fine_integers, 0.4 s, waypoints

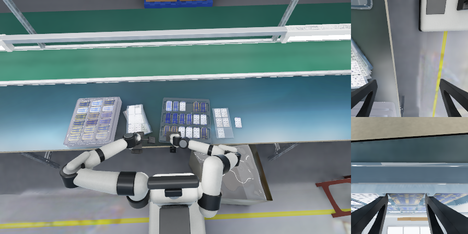R 429 -3 21, 58 -5 -82, 8 100 0, 51. L 300 215 153, -1 -2 -100, -100 1 1, 89. Camera -114 -9 1264, 48 -1 -87, -3 -100 -1
42860,-334,2069,1011,25249,-323,5145,30026,21510,15269,21940,-22263,111,8899

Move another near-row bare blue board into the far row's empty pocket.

42889,-364,2039,1142,25276,-312,3914,29940,21557,15232,21921,-22280,195,8895
